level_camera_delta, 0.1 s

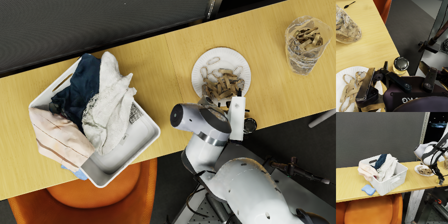R 268 1213 35, 74 67 -6, -7 0 -100, 89. Camera 1315, -1 100 6, 100 1 0

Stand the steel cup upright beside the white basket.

R501504499500500500499
